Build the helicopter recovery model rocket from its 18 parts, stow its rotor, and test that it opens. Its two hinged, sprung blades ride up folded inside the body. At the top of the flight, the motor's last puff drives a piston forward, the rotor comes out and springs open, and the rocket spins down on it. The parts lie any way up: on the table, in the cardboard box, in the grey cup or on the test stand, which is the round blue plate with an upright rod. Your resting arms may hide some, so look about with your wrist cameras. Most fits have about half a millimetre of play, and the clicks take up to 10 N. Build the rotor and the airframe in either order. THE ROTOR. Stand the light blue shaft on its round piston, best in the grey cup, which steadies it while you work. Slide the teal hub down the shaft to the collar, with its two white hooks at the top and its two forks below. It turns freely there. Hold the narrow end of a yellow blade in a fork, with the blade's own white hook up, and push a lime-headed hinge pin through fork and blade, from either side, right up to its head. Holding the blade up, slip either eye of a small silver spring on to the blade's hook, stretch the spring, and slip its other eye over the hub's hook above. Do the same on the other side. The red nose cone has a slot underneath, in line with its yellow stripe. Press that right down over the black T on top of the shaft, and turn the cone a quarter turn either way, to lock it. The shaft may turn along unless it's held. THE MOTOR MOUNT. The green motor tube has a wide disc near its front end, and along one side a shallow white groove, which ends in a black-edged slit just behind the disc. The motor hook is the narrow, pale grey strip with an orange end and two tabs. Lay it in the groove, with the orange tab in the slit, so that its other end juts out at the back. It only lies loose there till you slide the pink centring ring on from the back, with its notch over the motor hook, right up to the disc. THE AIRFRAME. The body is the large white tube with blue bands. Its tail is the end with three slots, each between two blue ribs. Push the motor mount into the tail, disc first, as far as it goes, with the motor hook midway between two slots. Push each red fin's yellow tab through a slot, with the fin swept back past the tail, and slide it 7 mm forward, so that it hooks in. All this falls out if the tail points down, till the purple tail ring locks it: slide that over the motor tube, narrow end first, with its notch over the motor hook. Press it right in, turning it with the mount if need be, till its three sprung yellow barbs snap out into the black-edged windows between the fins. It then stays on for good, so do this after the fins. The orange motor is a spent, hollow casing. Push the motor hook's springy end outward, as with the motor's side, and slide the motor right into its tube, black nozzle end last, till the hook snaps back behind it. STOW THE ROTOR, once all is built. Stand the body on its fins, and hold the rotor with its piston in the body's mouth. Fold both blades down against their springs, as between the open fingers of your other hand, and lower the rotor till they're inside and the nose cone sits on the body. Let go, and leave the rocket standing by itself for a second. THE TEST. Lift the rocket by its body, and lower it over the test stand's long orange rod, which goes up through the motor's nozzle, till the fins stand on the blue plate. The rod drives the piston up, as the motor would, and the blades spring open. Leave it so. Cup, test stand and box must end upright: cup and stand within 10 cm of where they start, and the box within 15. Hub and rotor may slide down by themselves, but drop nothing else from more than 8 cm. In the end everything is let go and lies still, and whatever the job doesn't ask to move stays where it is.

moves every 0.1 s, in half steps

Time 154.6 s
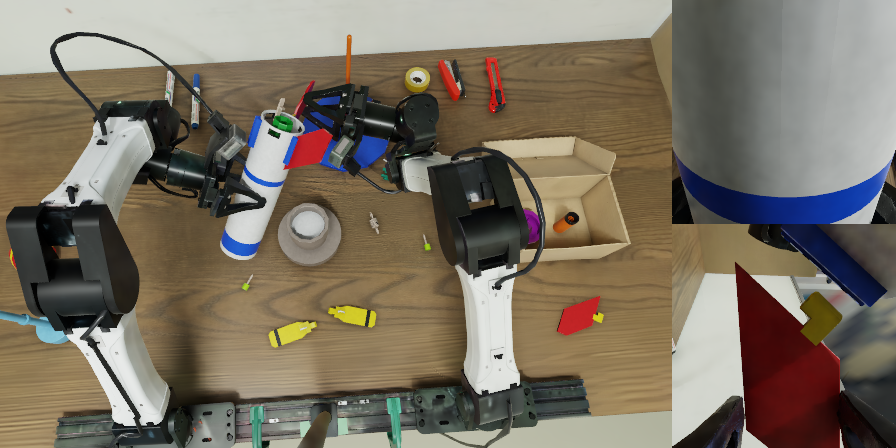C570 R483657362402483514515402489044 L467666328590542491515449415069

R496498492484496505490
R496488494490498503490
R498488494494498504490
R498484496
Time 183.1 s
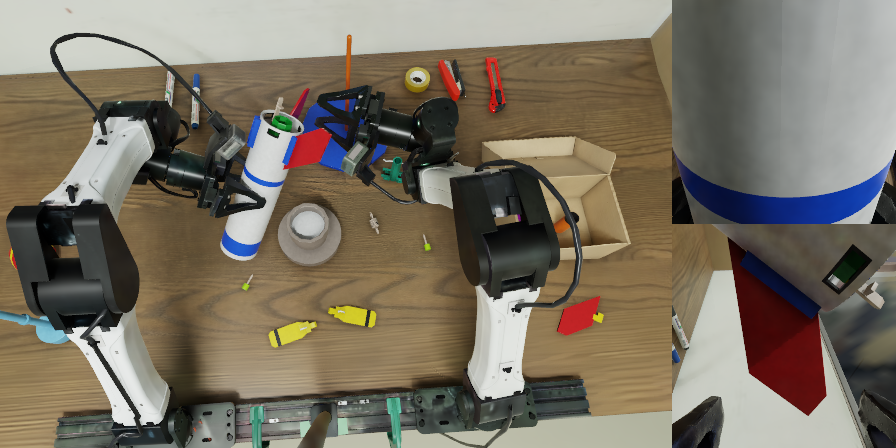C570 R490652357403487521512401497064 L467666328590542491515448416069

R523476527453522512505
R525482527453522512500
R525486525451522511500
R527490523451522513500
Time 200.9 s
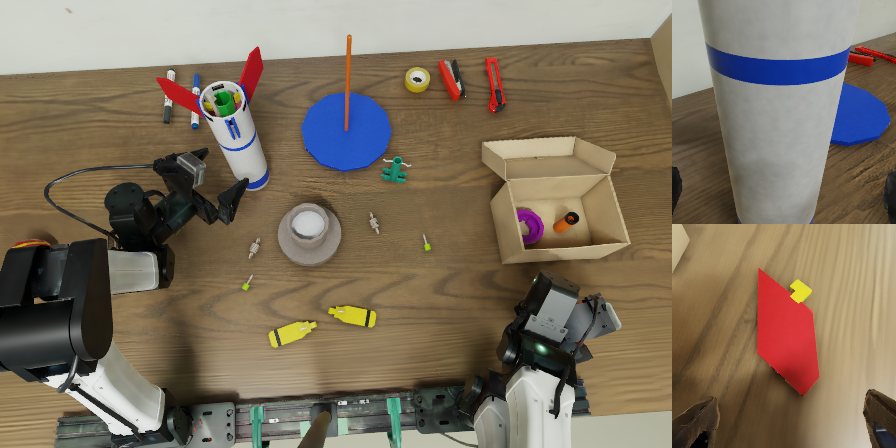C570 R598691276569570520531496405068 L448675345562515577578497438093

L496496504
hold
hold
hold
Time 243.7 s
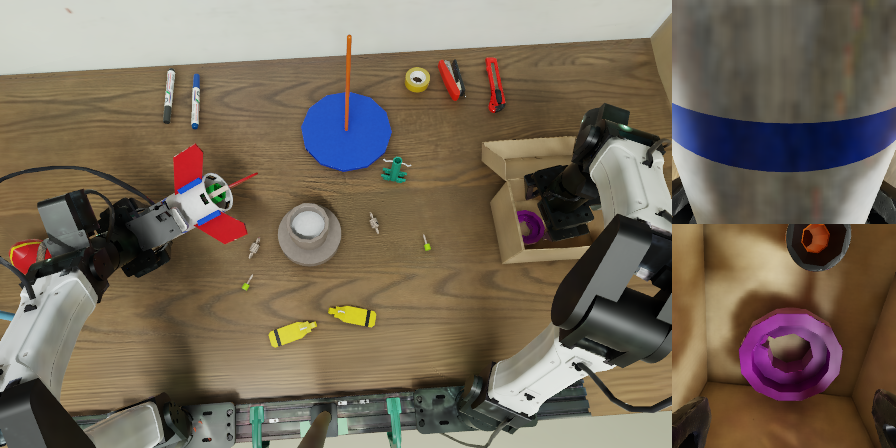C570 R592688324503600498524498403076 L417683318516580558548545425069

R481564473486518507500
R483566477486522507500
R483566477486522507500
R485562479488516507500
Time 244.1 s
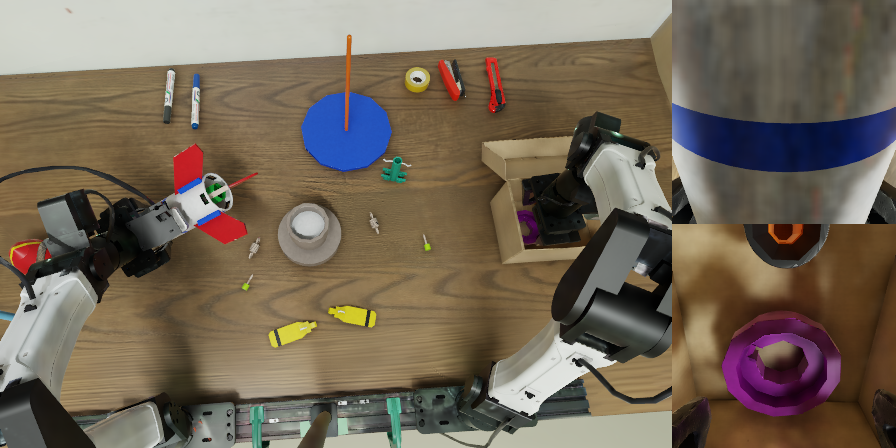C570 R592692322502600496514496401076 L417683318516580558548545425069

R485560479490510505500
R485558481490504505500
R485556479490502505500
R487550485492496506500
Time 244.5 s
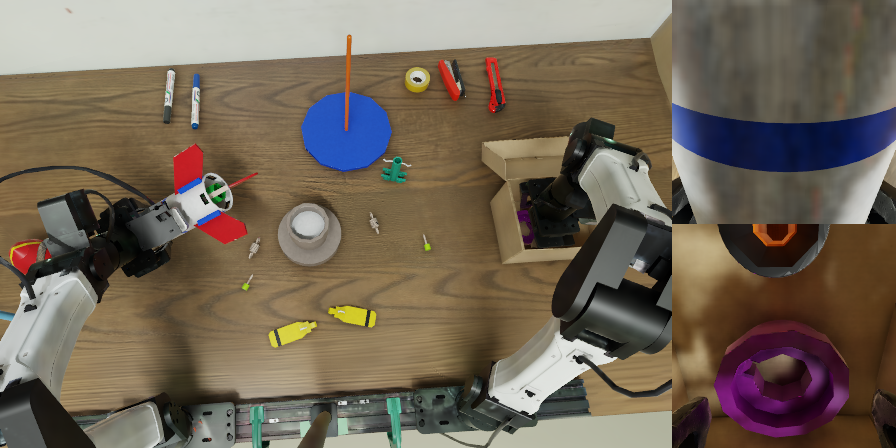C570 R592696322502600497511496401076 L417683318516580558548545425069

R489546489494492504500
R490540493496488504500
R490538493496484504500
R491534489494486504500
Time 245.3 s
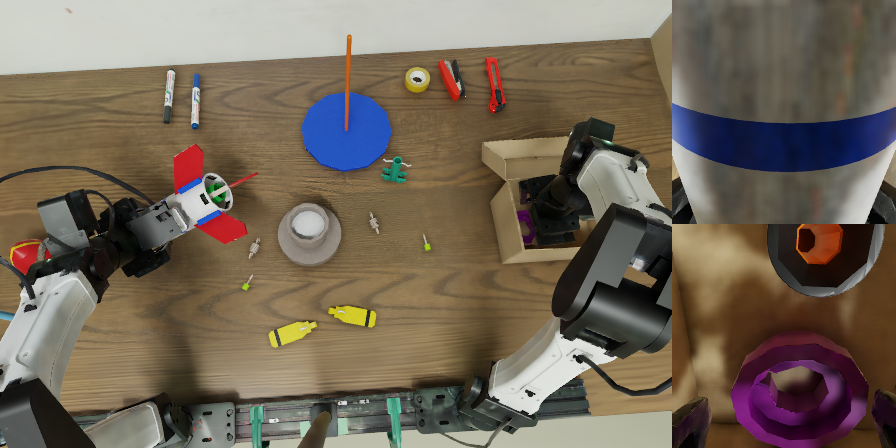C570 R593697325503600500515500401076 L417683318516580558548545425069

R491530486492494504500
R491530486492494504500
R491530486492494504500
R491528486494496504500
R493520490494496504500
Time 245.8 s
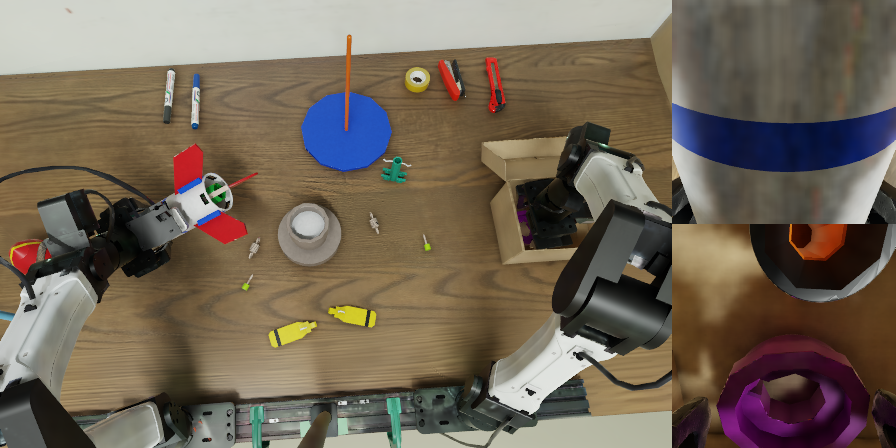C570 R592699323503600498517498401076 L417683318516580558548545425069

R494510494
R496504496
R496500498
hold
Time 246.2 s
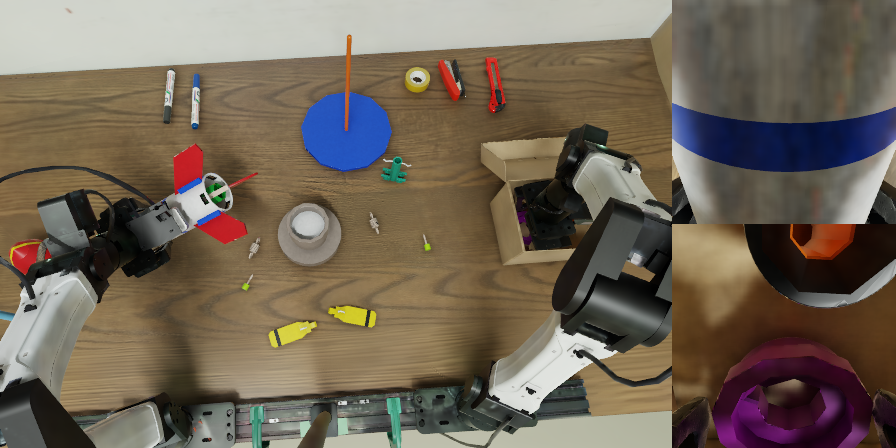C570 R592700323502600497518497402076 L417683318516580558548545425069

hold
R496498500500498500500
R494496500502494500500
R494498500
R494496498
R498494502
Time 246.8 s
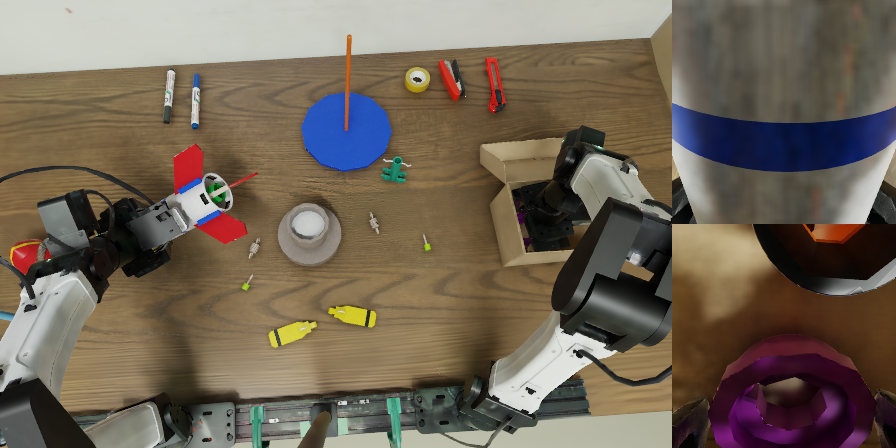C570 R591701322502600496520496402076 L417683318516580558548545425069

R498492502
R498492504
R498492504
R500492504
R500492504
R500492504
R500492504
R500492504
R500492504
R502492504
R502496502
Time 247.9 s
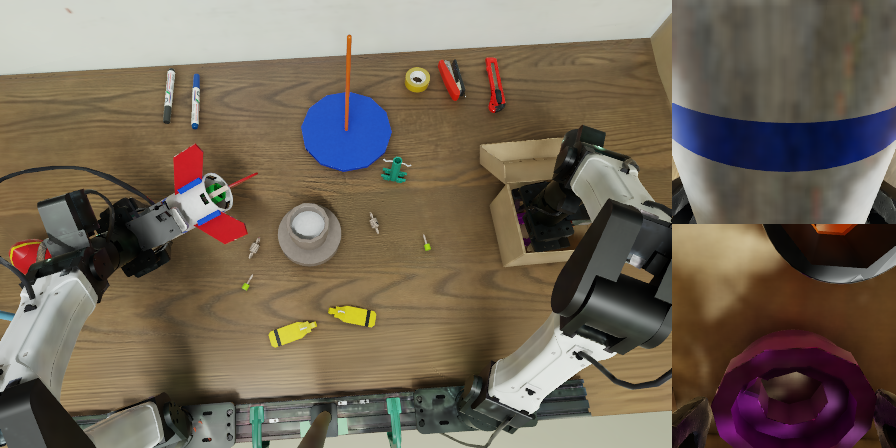C570 R591700322502600497520497402076 L417683318516580558548545425069

hold
R500500502500500500460
R500500502500500500460
R502500502500500500460
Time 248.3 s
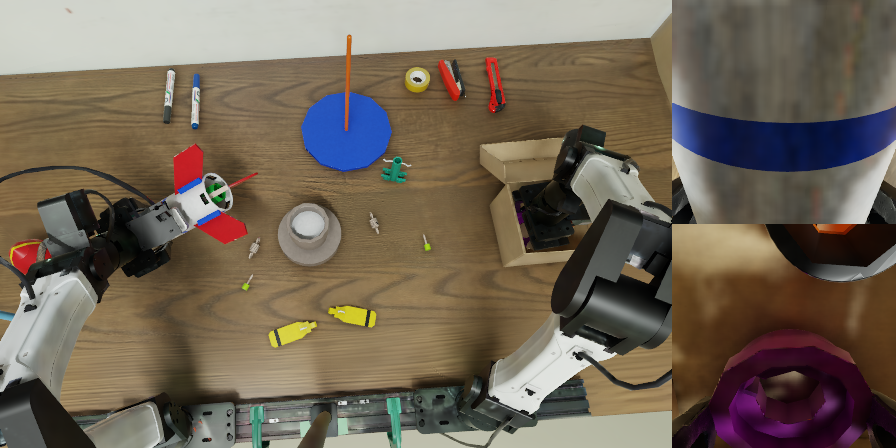C570 R591700322502600497520497402068 L417683318516580558548545425069

R502500502500502500460
R502500502500502500460
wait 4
R506478508502500498490 L520490501500508498490
R509458516504500498490 L540480504502518496490
R511428519506500496490 L564468499501530490490
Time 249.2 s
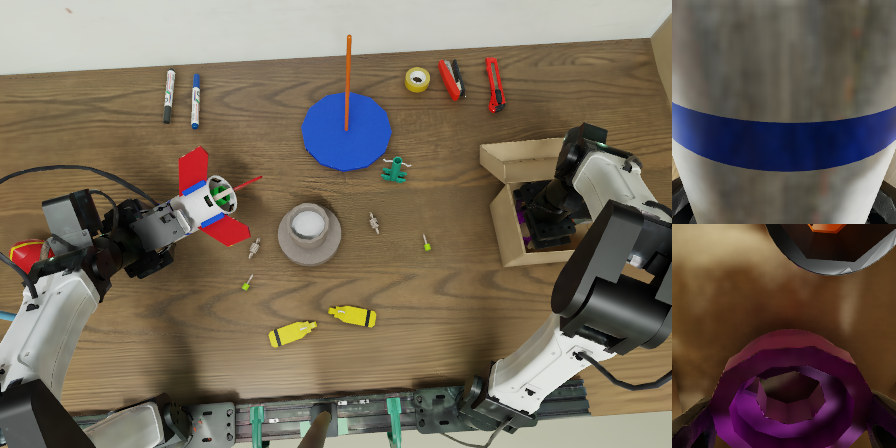C570 R591698322501600496520496402067 L420683317519581555546543422069

R511408519508500496490 L578450500503538486490
R509418514508500496490 L568448504507534486490
R519418521514502497490 L572440502511536487490
R527418521514504499490 L577438492509538484490
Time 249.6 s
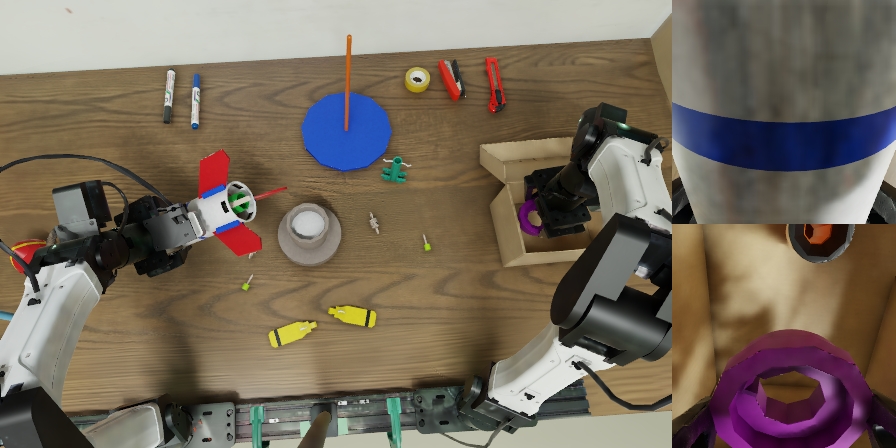C570 R592686324502600498520498402067 L430680316533581548536537414069

R529426520512504501490 L573440492509536484490
R529416526516500499490 L573442492511536483490
R525412525518498501490 L575448486509536480490
R521412525520496501490 L575452480507536480490
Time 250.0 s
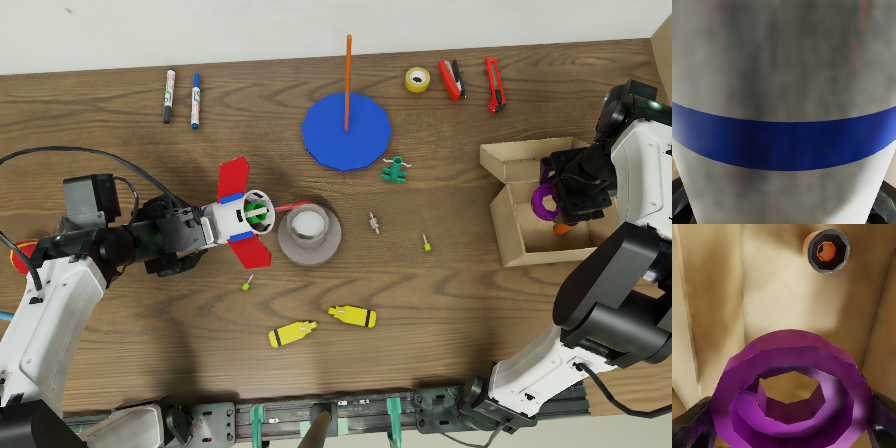C570 R594675328501600503520503402067 L440675313546579541524534409069

R517408523522494501490 L575462478505536478490
R513402521522492501490 L573470478505536476490
R511400521522492499490 L573478474503536474490
R491406524522484499490 L572482470501536474490
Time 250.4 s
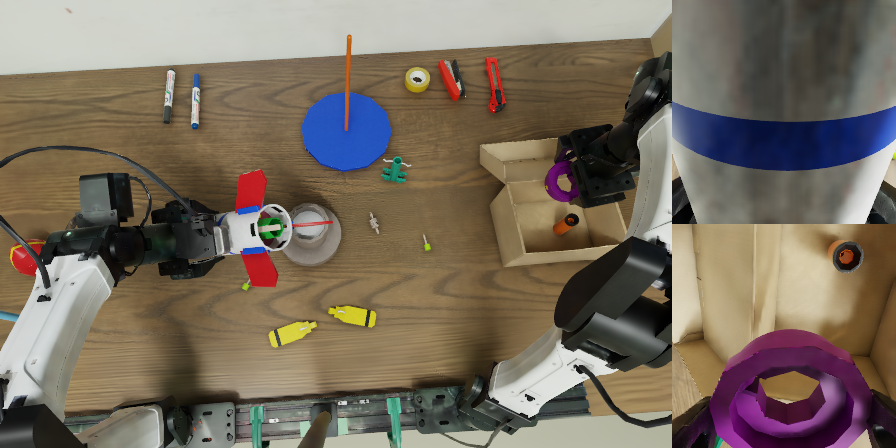C570 R595661331500599511523511403067 L449673310558574533512533406069

R469416522520478497490 L570486466499534474490
R451422521520472497490 L568488461497534474490
R455438520516474499490 L556488467497526476490
R441454517514470499490 L543488472499520478490
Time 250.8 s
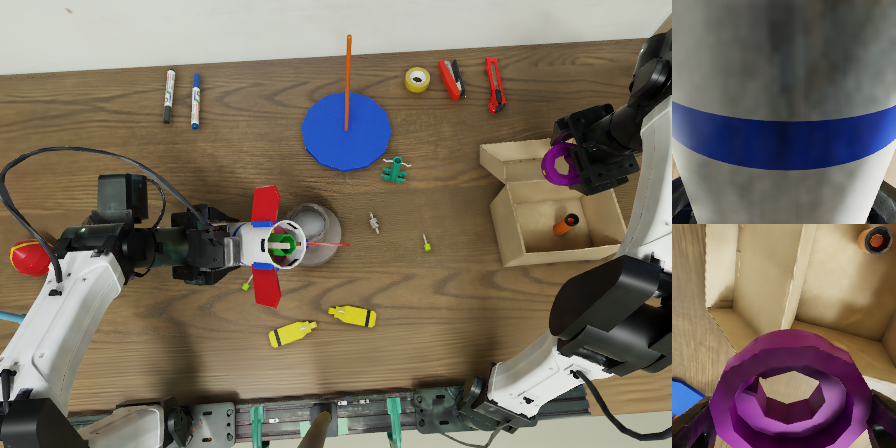C570 R589652333498598518534518407067 L456672307568569525502532405069

R431470512512466497490 L535486478499516480490
R425478508510466497490 L531488478499514482490
R422478504510464497490 L525492479497512484490
R422480500510464497490 L521494481497508488490
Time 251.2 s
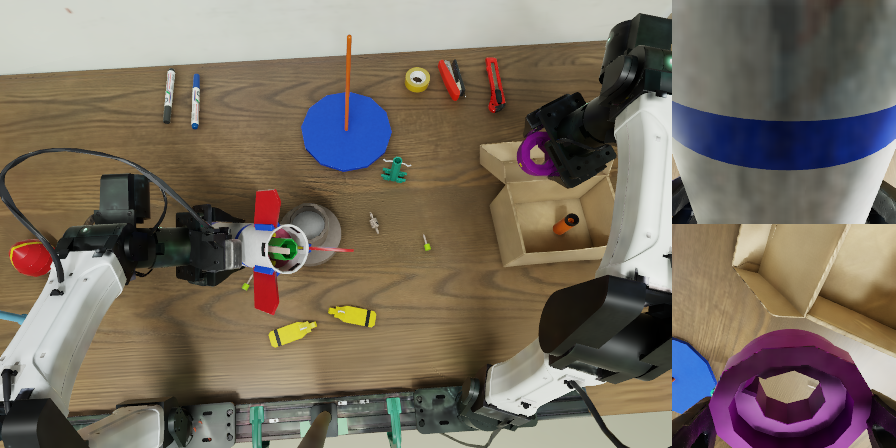C570 R576648336496597523550522416067 L459671306572566523500534406069

R428484500510466497490 L517496481495508488490
R426482496510464497490 L515498481495506490490
R424482494510462497490 L515498483495506490490
R430484492510466497490 L515498483495506490490
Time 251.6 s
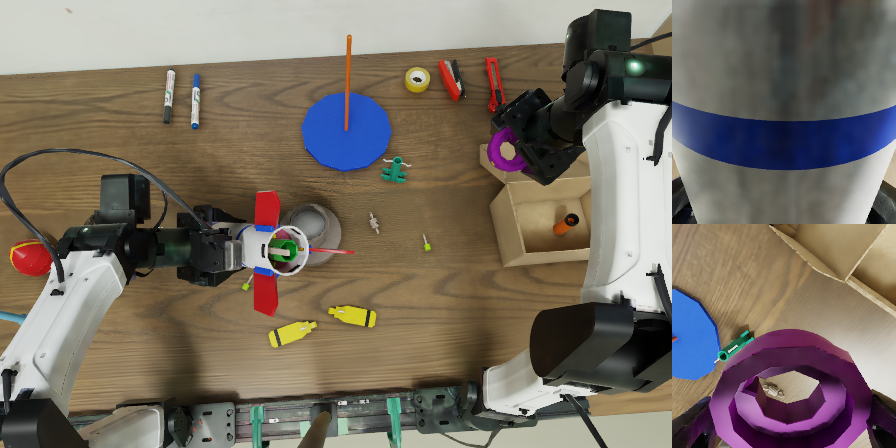C570 R563644336493596527565525428067 L459670305573565523499534406069

R426484490510464497490 L513498487494504492490
R425482486510464497490 L509502488496504494490
R431484486510466497490 L504504492
R431484482512464497490 L502504494
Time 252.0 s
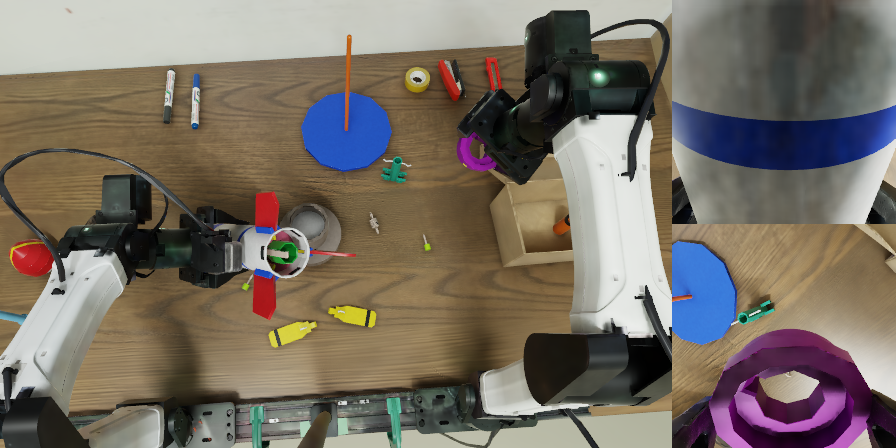C570 R551641334490594532577528442067 L461669305575562521498534406069

R427484478512464497490 L500506496
R433488478510466497490 L500506496
R433486475510464497490 L500506496
R431486470510464497490 L498504498
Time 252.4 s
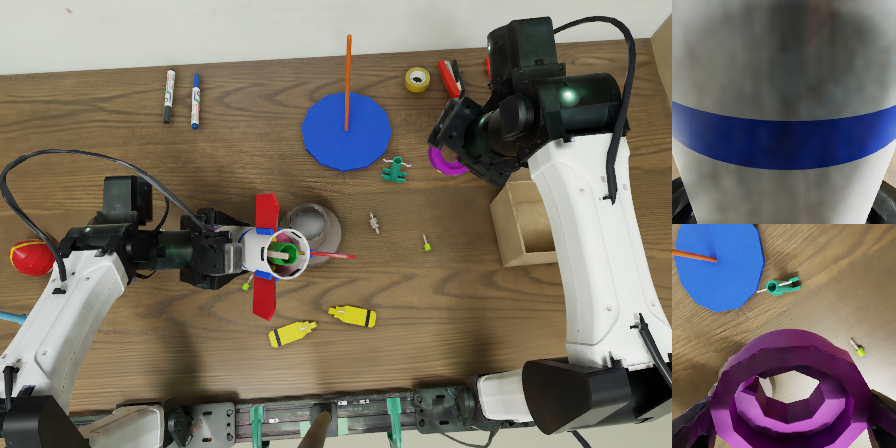C570 R539638331485593535586530459067 L461670304576562520498533406069

R437488473510466499490
R438486469512466499490
R436486465512464499490
R442490467510466499490
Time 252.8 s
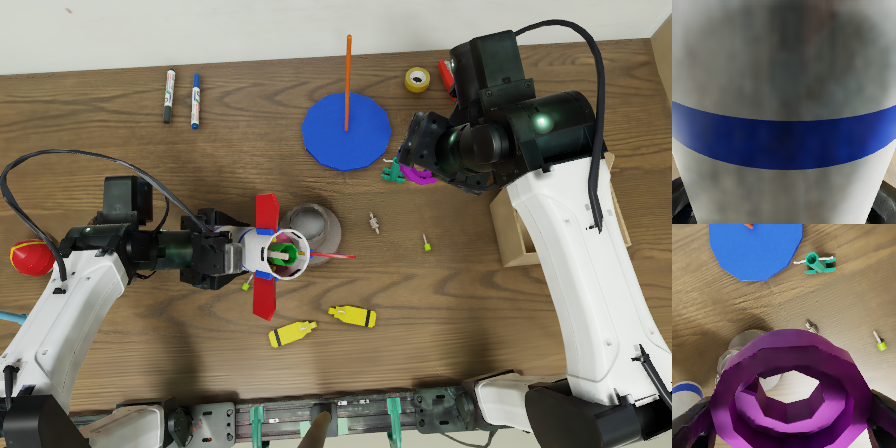C570 R527635326478590537592531478067 L461670304576562520498533406069

R442488463512464499490
R438490459512462499490
R444492461510466499490
R446488457512466499490
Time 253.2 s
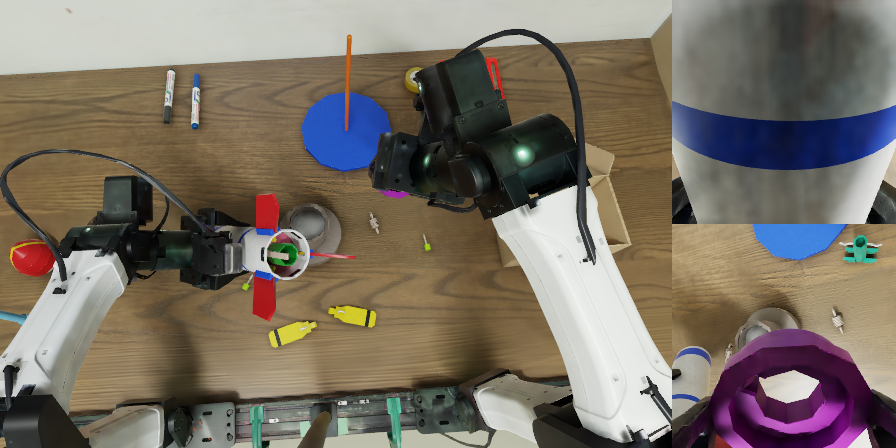C570 R517632319471588538595532497067 L461670304576562520498533406069

R444490451512464499490
R452492457510468499490
R454490454512466499490
R451490449514464499490
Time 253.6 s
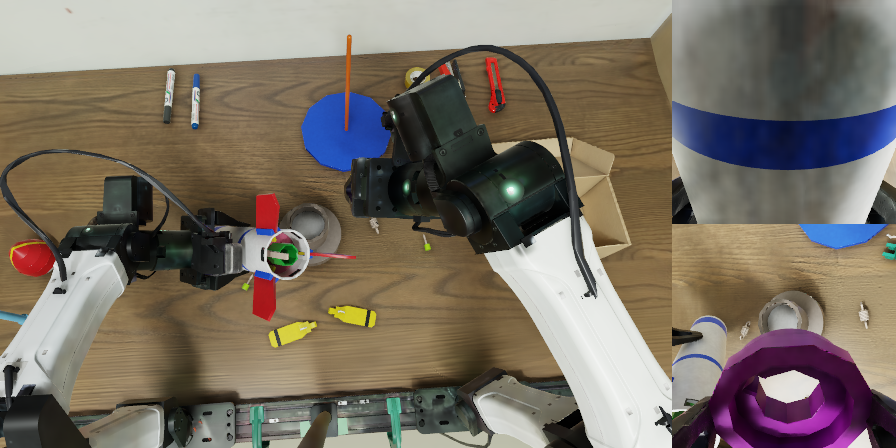C570 R508629311464585538593532516067 L461670304576562520498533406069

R456494454512468499490
R461492450512466501490
R459494446514464501490
R464496452512468501490
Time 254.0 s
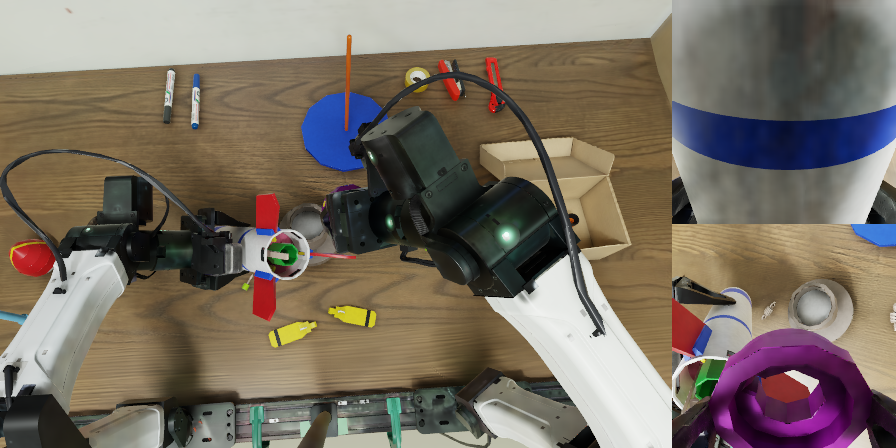C570 R501627302456582537588532535067 L461670304576562520498533406069

R466494452512468501490
R470496454510470501490
R470498454510472501490
R478500463508476500490
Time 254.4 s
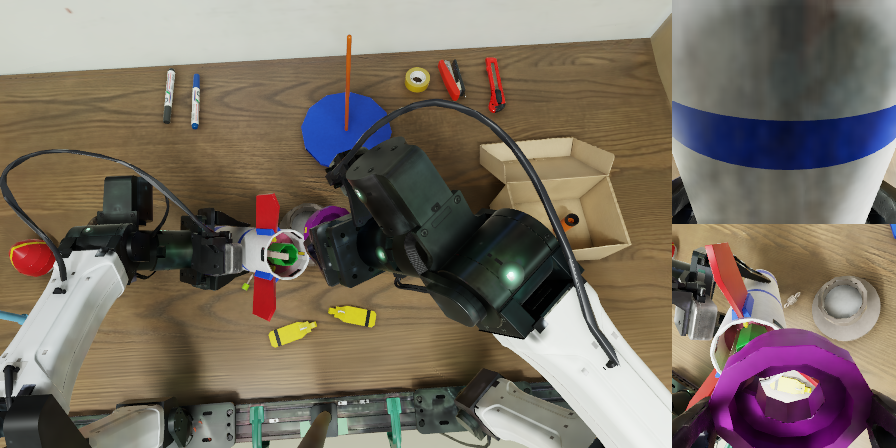C570 R496624294449579534581531549067 L461670304576562520498533406069

R479506473508480498490
R481512481506484498490
R481516485506486498490
R485516487506490498490
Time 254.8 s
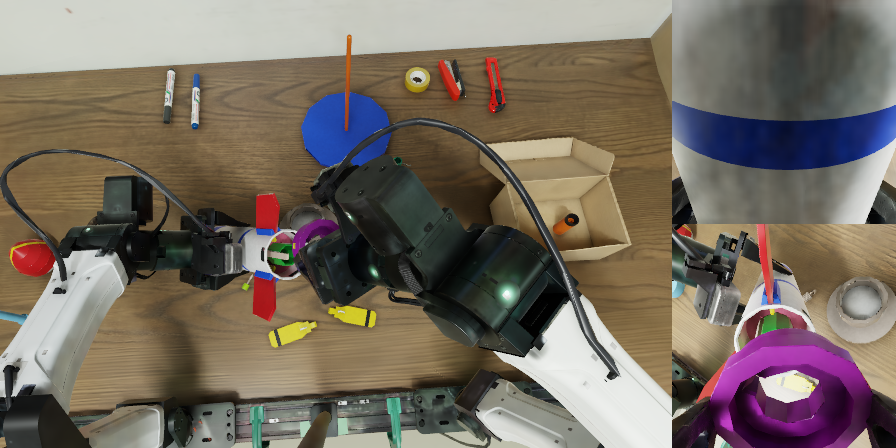C570 R492625290446578532577530557067 L461670304576562520498533406069

R487514489506490498490
R492512492504492496490
R492514498504494498490 L500496502
R490516499 L500494504502498500490
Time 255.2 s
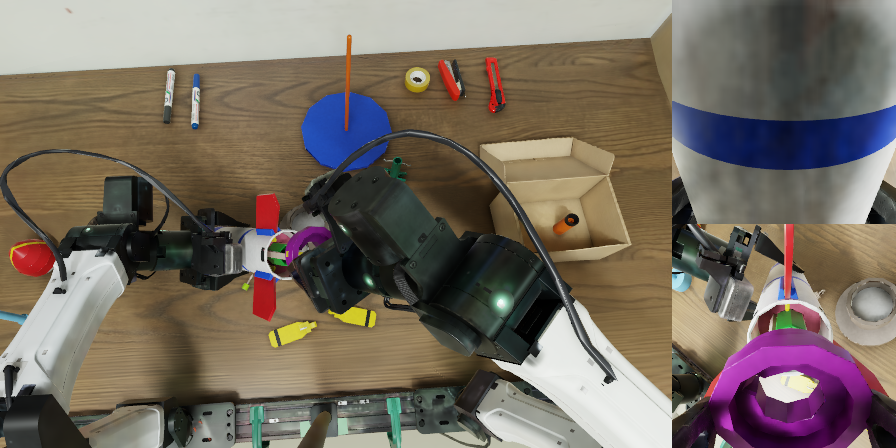C570 R490626289444577531574530560067 L461670304576563520498532405069

R492514502 L500494506
R496512502 L498494504
R498510504 L498492504
R500510504 L500494504
R500510504 L502492504
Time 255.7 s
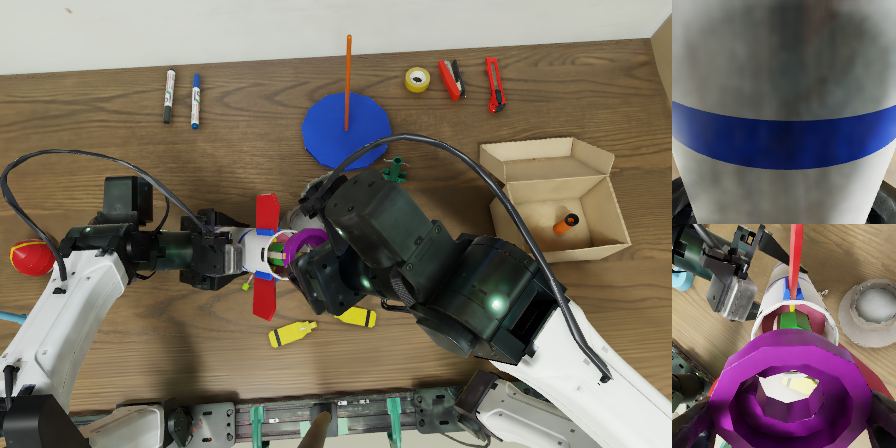C570 R490626288444577531574530561067 L461670304575563520498532405069

R500510504 L500494504
R500508504 L500494504
R500506502 L500494504
R500504502 L500494502
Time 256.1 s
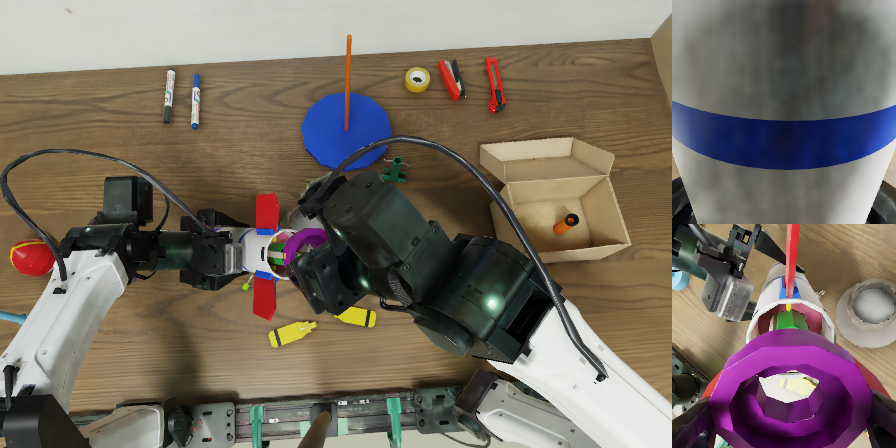C570 R490627289444577531574529561067 L461670304575563520498532405069

L500494504
L500494502
L500494502
L500494502
L500494502
L500494502
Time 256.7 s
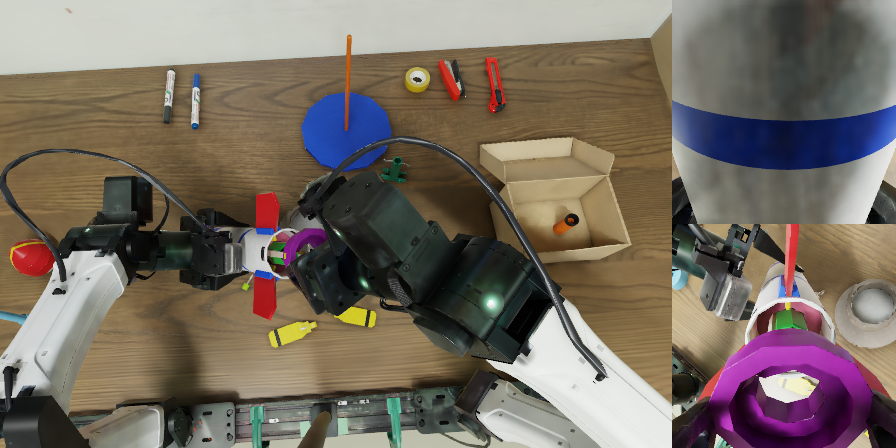C570 R490627289444577531574528561067 L461670304575563520499532405069

L500496502
L500496502
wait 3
R498504500
R496508502498500500490
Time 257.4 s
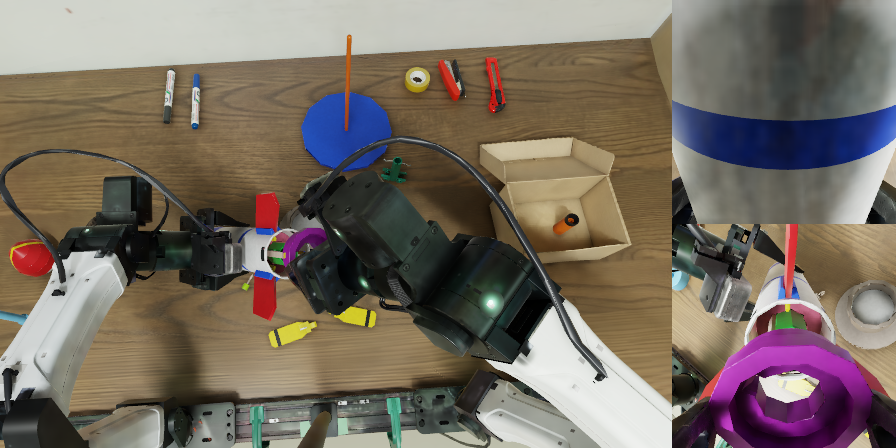C570 R489627289444577532574528561067 L461670304575563520499532405069

R496514502
R494518502496502500490
R494520502
R494514502
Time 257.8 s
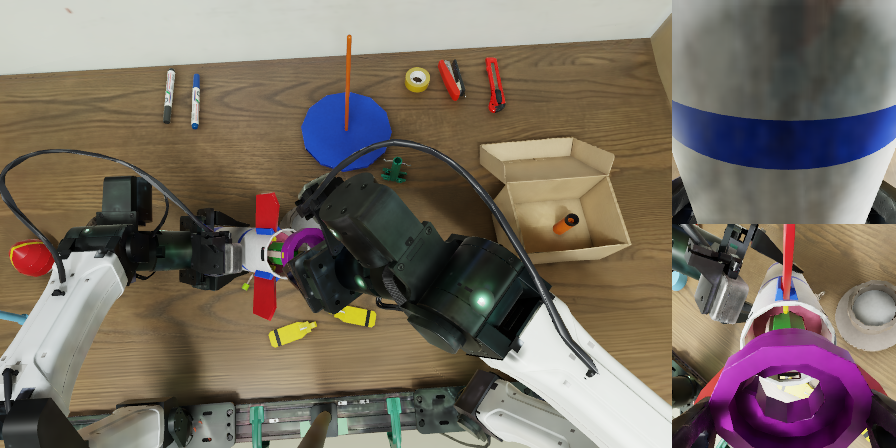C570 R489629289444577532574528561067 L461670304575563520499532405069

R494510502
R494508500
R496508500
R496510500
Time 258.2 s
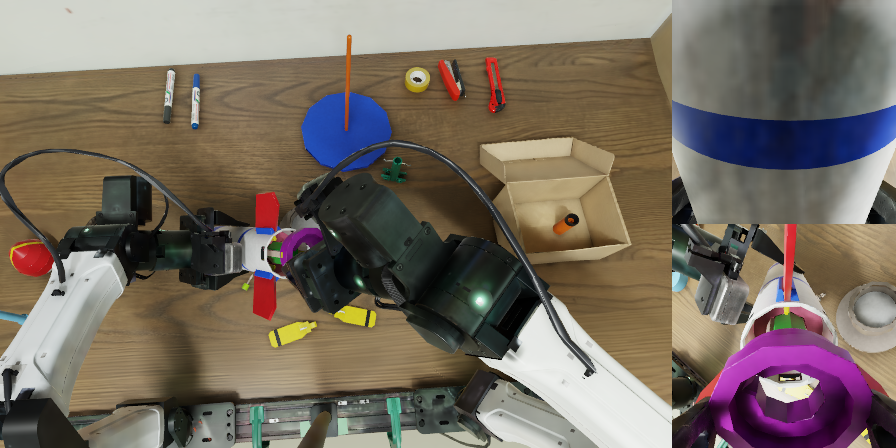C570 R488629290444577532574528562067 L461670304575563520499532405069

R496508500
R496508500
R498508500
R500504498
R500502498
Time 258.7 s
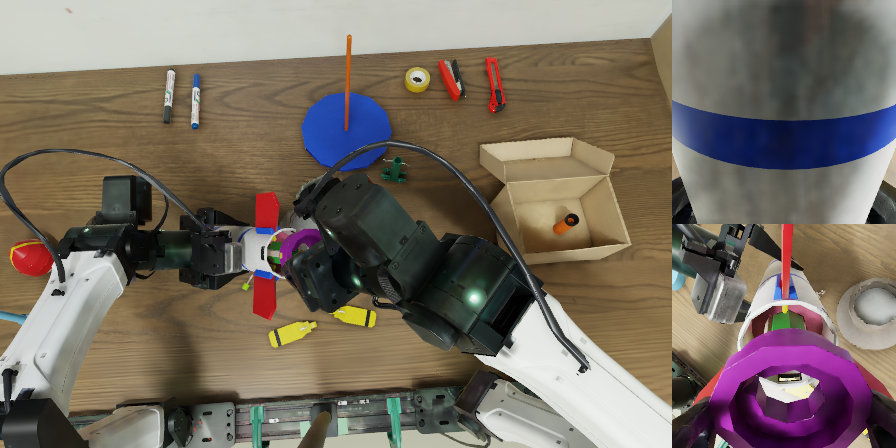C570 R488630290445577531574529561067 L461670304575563520499532405069

hold
hold
R498502500
R496504502
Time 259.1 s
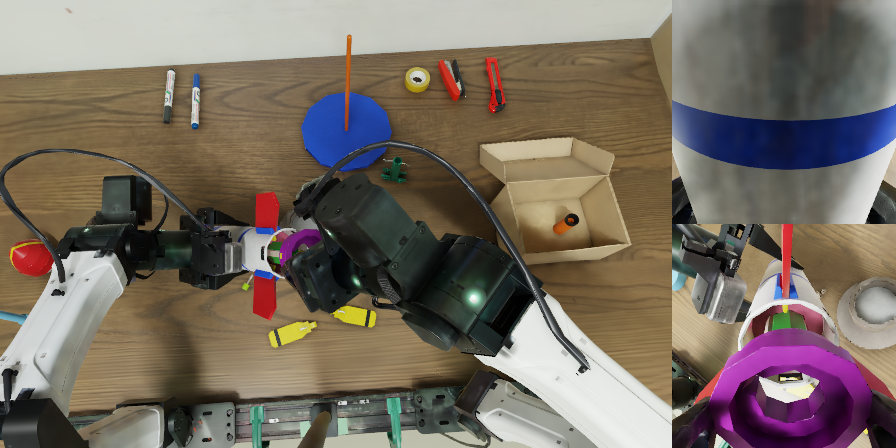C570 R488630290445577531574529560067 L461670304575563520499532405069

R492508504
R488512505
R488516505
R490516505
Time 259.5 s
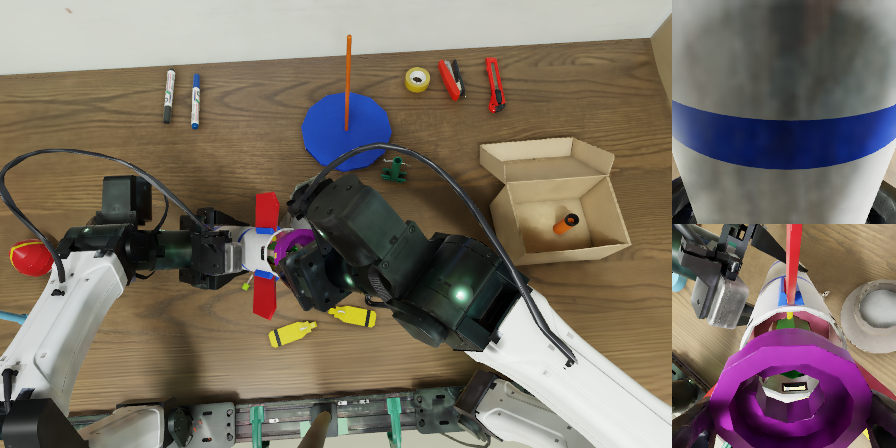C570 R486632290444577530574530561067 L461670304575563520499532405069

R496512506
R496512506
R494512506
R496512506
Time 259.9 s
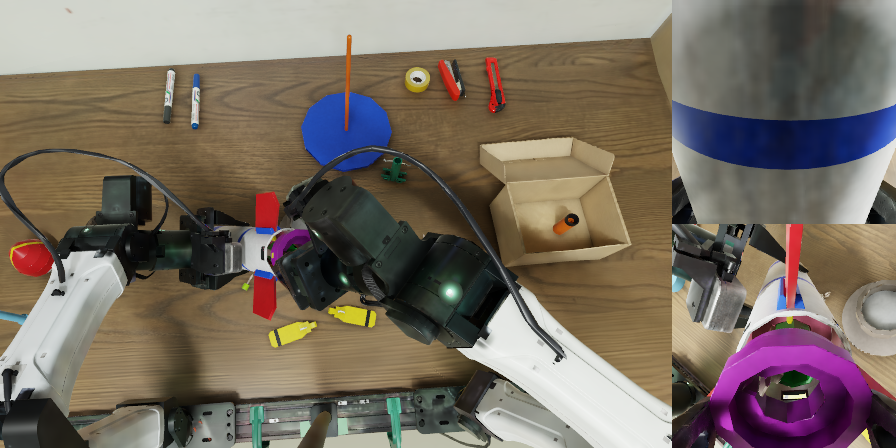C570 R485634291444577530574530561067 L461670304575563520499532405069

R498510506
R500508506
R502506506
R502504504
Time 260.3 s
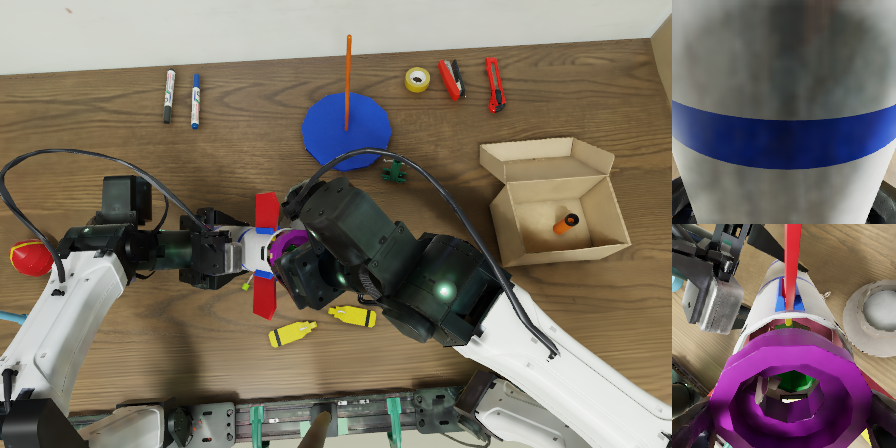C570 R484635291444577530574530561067 L461670304575563520499533405069

R502502504
R502502504
R502502504
R502502504
R502500504
R502500504
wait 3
R498500500
R494502496
R492506500
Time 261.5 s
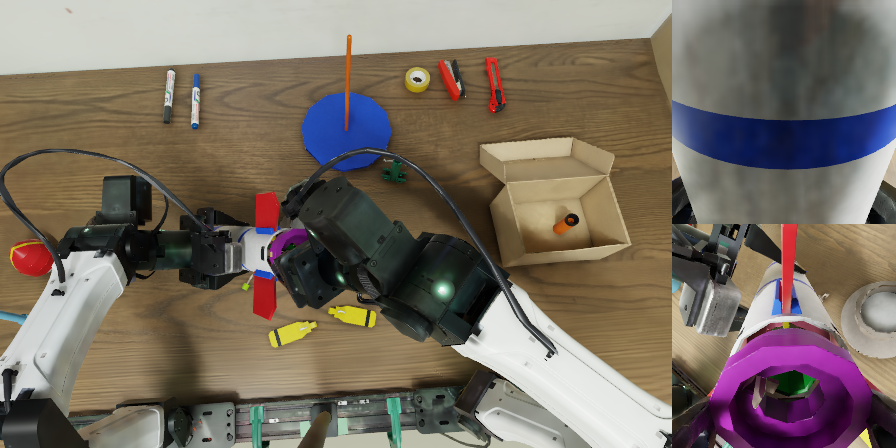C570 R484636292444577531574529560067 L461670304575563520498533405069

R492510500498502500490
R490512499
R490512499
R492510500
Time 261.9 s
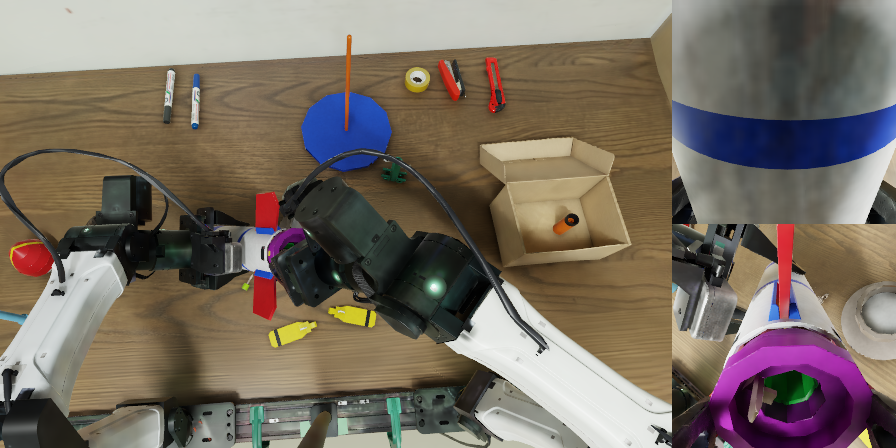C570 R483637292445577531575529560067 L461670304575563520499533405069

R494508500
R496506500
R496504498
R496502498
R496502498
R496502498
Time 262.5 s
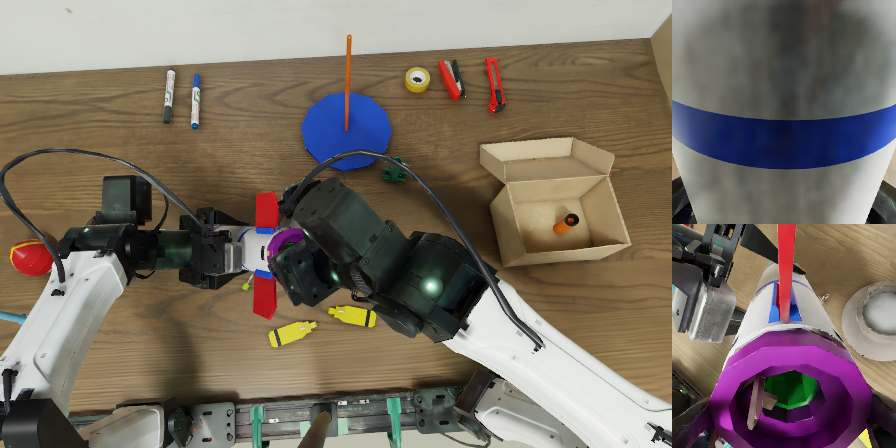C570 R483638292445577531575529560067 L460670304575563520499533405069

hold
hold
hold
R496508498 L508492498502502494490
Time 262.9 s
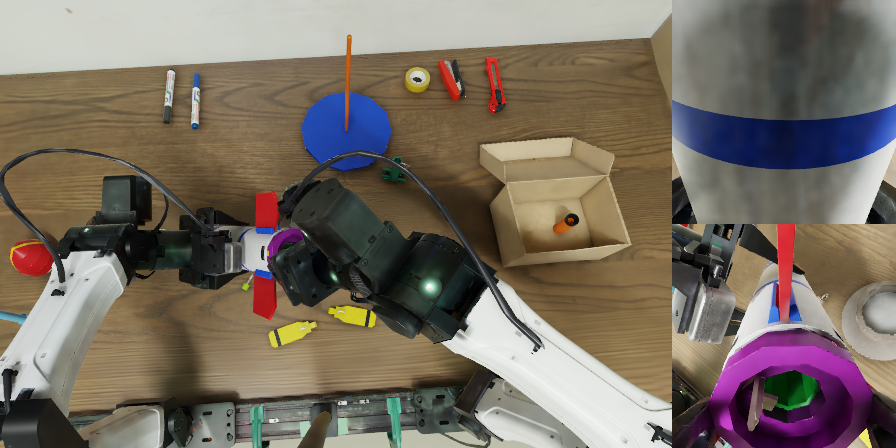C570 R483638293445577531575529559067 L460670304575563521499533405069

R496516498498498498490 L516484497503504490490
R494524498496498496490 L522474495505506486490
R492530496494496494490 L528466491505510480490
R492538496494496494490 L535458490505512476490
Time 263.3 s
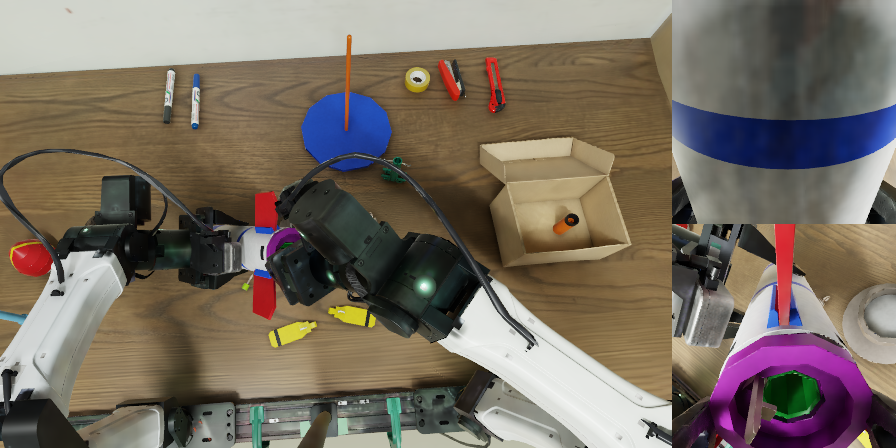C570 R481639293445577532575529560067 L460669304575562521499533406069

R492542496492496492490 L541450488507512472490
R496546494493496490490 L545444486508514468490
R496552494491496487490 L551436483508516464490
R496556492489496487490 L553430481508518462490
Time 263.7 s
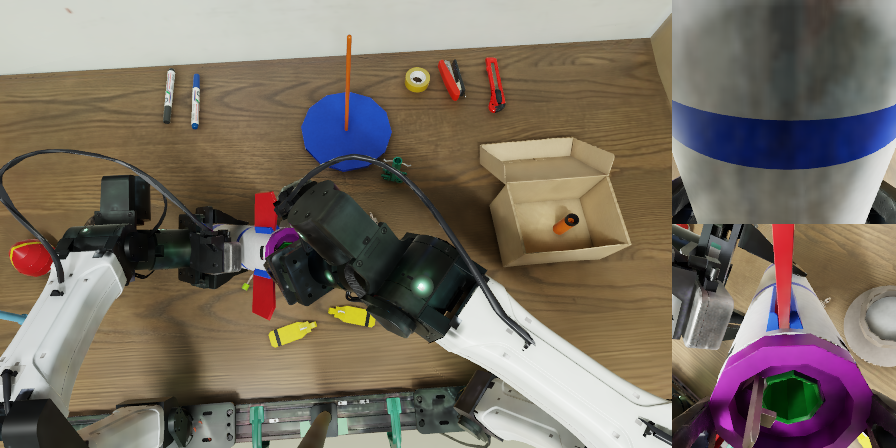C570 R481639293444577532575529560067 L460669304575562521499534406069

R496556492489496487490 L557424479508520458490
R499550490491496487490 L555428481508518460490
R498548492491496487490 L551434483508518464490
R498536492492496492490 L541450486505512472490
R500524494494498494490 L528466491503508480490
R500512494498498496490 L516482493501504488490
R500508496498498498490 L508496496498502496490
R500506496 L506498496
R502498496500498500490 L498506498498498502490
R502492496 L492514500496498506490
R502488496502498502490 L488520499495496510490
R502486496 L486524501495494512490
R502486496 L486522499495496510490
R502486496 L486522499493496510490
R502488496 L490518499496496508490
R502492496 L496514498496498506490
R502496496 L498510496496500504490
R502498496500498500490 L502506496498500502490
R500502496 L504502496498500498490
R500502496 L504502496
R500502496 L502502496
R502502496 L502502496
R502502496 L502502496
R502502496 L502502496
R502502496 L502502496
L502502496
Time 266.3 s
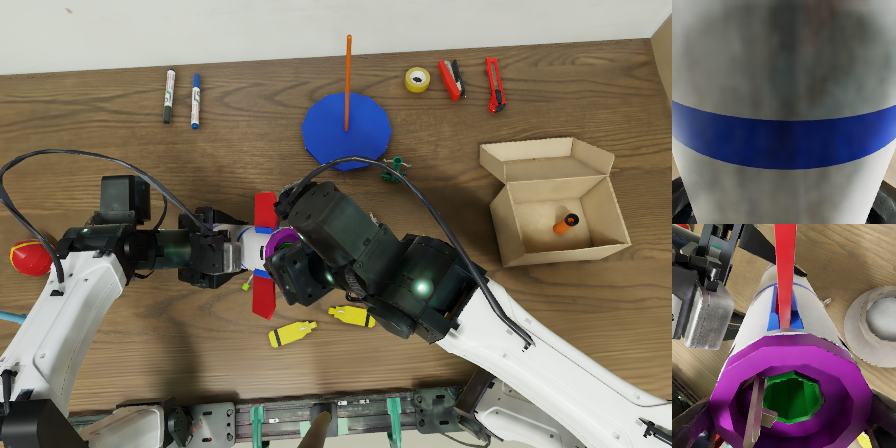C570 R481640293444576532575529560067 L460669305575563521499534406069

L504502496
L504502496
L502502496
L502502496
L502502498
L502502498
L502502498
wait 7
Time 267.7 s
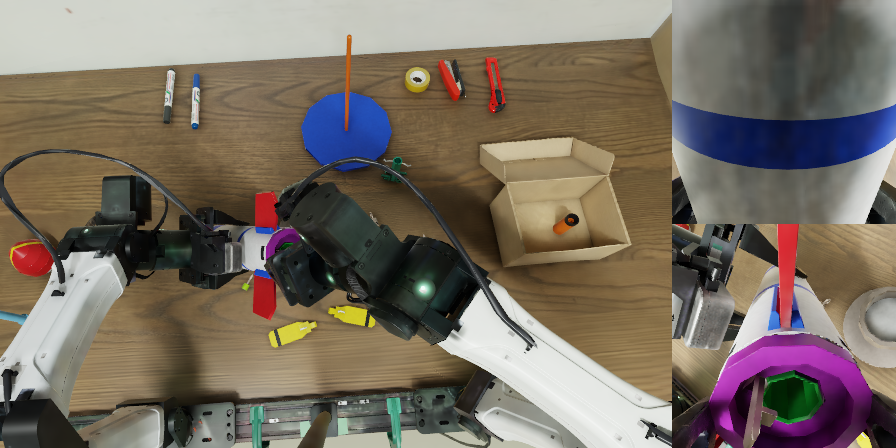C570 R481640293444576532574529560067 L461670304575562521499533406069

R500500500498500500514
R500500500498500500510
R500500500498500500508
R496496502 L498504500
